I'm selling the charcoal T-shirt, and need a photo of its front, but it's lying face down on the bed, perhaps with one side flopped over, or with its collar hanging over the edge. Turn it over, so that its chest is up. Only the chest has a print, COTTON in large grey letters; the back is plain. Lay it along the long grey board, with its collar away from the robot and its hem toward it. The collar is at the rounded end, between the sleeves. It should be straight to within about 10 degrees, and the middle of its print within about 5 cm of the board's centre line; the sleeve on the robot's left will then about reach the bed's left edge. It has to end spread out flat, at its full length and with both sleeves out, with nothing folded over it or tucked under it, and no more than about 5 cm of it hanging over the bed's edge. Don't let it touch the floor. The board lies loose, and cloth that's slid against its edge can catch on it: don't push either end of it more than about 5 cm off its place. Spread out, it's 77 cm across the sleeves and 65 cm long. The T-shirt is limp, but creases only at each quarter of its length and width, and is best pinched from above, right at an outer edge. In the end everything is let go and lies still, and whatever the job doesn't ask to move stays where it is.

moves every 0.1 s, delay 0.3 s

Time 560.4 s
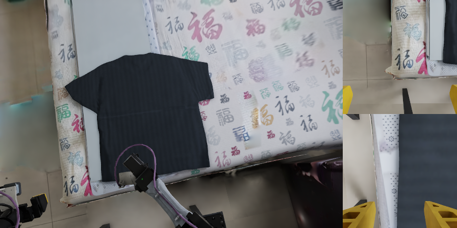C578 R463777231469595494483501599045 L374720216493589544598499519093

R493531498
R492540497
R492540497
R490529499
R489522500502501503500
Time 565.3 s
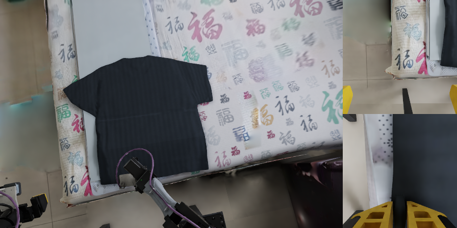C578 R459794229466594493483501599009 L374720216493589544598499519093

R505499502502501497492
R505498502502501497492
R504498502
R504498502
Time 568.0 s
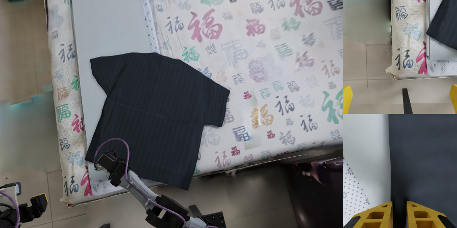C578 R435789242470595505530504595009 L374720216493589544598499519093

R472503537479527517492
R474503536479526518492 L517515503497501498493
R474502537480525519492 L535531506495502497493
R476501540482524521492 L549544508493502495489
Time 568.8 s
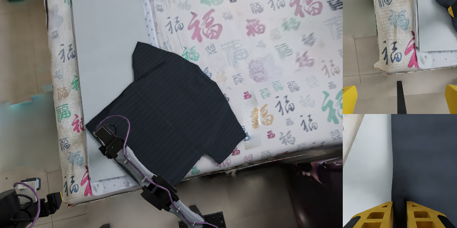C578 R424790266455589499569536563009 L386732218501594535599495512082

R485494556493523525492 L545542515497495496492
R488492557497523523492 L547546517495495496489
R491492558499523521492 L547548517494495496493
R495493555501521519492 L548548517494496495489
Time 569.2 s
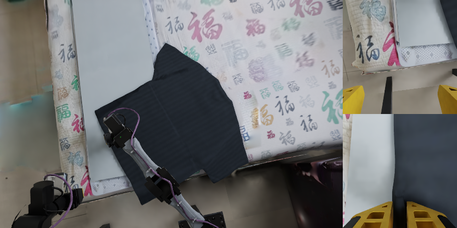C578 R425791278444583501577552537009 L403744220505596529599491510067

R497494553502519517492 L549548516494496495492
R497494547503515515492 L551548515494497494489
R496495542504513513492 L553549514494498494493
R493495532505508512492 L537534509496497494500
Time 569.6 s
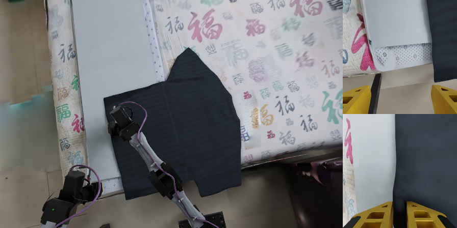C578 R427791291437577512578561516009 L419760224509597520599489510054

R490495524506504511492 L520519505498497496500
R488495520506501510492 L507506502500497497500
R488497517506500509492 L502503500499497498500
R488497517506500509492 L501504498
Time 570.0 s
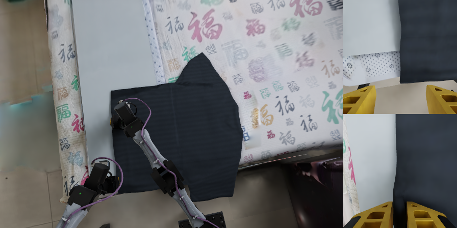C578 R429790298436575519577564505009 L433773228513598515598486510045

R489497517506500509492 L501504497
R489496516506499508492 L500504497
R490493512506499507492 L500504497
R491492508505498506492 L499503498
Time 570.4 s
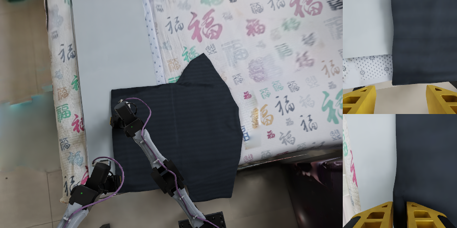C578 R429791299436574521576565504009 L434773229514598516598484512045

R492492504504497505492 L499502499
R493493501503497503492 L499502499
R495495500503497502492 L499502499
R496496500503498501492
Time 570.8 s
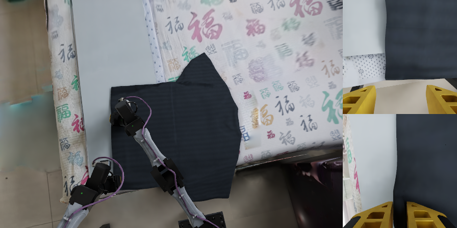C578 R428791303433571524573568504009 L434773228515598515598483513045

R497496500503498501492
R499498499
R500499499
R501500498
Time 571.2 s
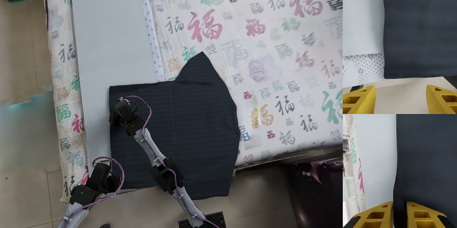C578 R426790303431568524571570505009 L434774228515598515598483513045

R501501498
R502501498
R502500498
R502500499
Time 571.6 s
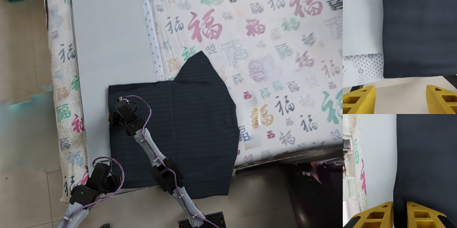C578 R426789304430567524571571507009 L434774228515598515598483513045

R501497499
R500495500
R500496500
R500495500 L495517509500501507500
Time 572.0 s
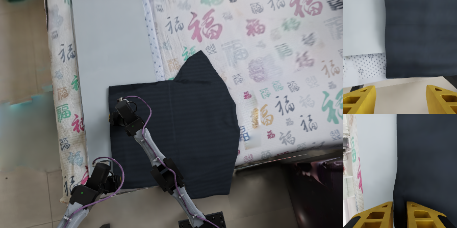C578 R426791303431568524571570507009 L434774228515598515598483513045

R501495500 L490534517499501513500
R500496500 L488542521499501515500
R500496500 L489538523502501514500
R500496500 L493522522506502510500
R501496500 L496515521507502507500
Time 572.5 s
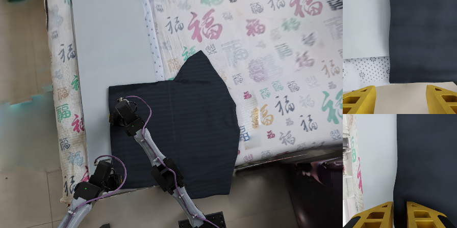C578 R426791303431568524571570508009 L433781228509599509598489514045

R501496501 L498512516507502504500
R501496500 L498514512505502503500
R500496500 L498509508504502503460
R500496500 L498505506503502503460
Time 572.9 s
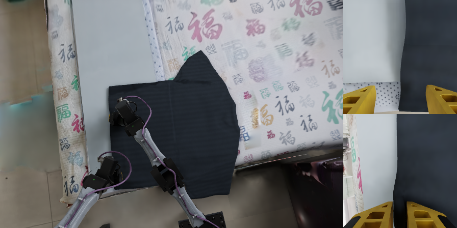C578 R426791303431568524571570508009 L431791232501600508599498514045

R500496500 L497503504502502503476
R501497500 L495503503502501504491
R501497500 L495503503502501504492
R501497500 L495503503502500504492
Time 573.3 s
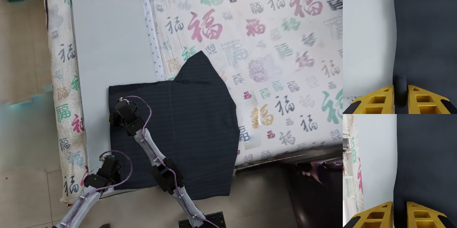C578 R426791303431568524571570507009 L432793234502599511599497513009

R500497499 L495502503501500504492
R500498499 L495502503501500504492
L495501503501500504492
L495500502501500503492
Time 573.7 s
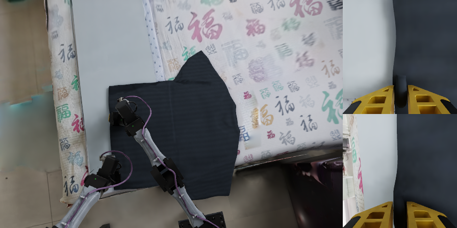C578 R426791303431568524571570507009 L432794234502599511599497512009

L496500502
L496500502
L496500502
L497499502
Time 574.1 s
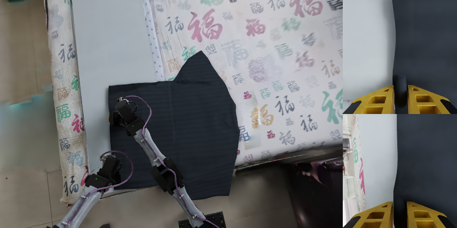C578 R426790303430568524571570508009 L431794234500599511599499511009

L497499502
L497499502
L497499502
L497499502
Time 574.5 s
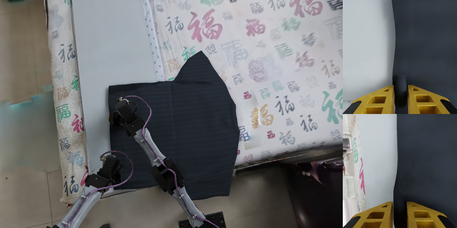C578 R426790303431568524571570508009 L431794234500599511599499510009

L498499502
L498499502
L498499502
L498499502
L498499502
L499499502
L499499502
L499499502
L499499502
R498490506498502506492 L493487508501500504492
R496480512498504512492 L488476514500502508492
R493462522498507522492 L479457525501506514492
R492448531498509530492 L474441532501509517492
R492435535499512533492 L470429537502512519492
R492428535500514534492 L468425536503514521492
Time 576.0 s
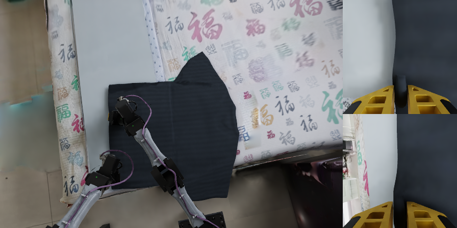C578 R426787305428565526568573505009 L428792235492599509599507508009

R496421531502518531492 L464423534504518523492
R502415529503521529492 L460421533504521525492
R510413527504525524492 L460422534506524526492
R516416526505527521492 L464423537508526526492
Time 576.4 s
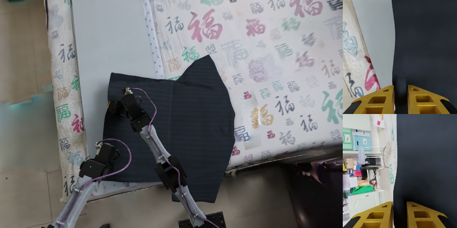C578 R426774316419545537547588497009 L420772247473595513596528494009

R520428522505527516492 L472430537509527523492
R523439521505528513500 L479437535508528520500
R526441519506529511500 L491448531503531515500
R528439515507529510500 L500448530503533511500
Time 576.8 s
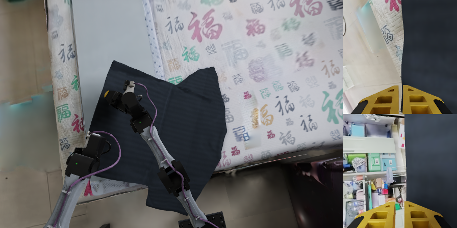C578 R428752322420530552530595491004 L407752257453585523583551480000

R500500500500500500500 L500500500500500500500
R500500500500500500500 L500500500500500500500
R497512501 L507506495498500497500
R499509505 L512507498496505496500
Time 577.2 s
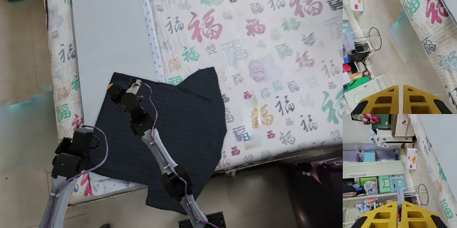C578 R435738327433524570521597486000 L395737267440571537564571469000

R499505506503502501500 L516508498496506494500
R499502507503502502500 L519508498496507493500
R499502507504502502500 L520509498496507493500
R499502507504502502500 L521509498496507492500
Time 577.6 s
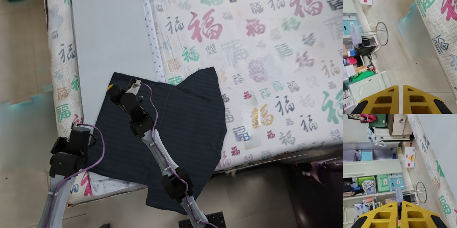C578 R435737325433527569522596484000 L390735267434565536561575475000

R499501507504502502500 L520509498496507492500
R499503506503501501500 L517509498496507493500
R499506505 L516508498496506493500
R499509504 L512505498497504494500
